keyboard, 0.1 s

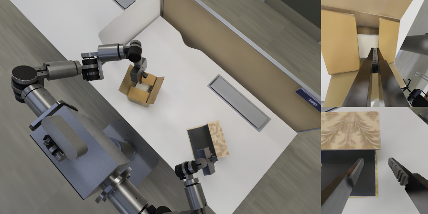R 331 1239 -27, 58 80 13, 22 1 -98, 44. L -132 1173 457, 1 94 -34, -34 -32 -88, 0. Camera 1354, 0 97 24, 100 0 0

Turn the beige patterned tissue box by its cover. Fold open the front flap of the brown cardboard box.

R> x1 L> a1 f1 w1
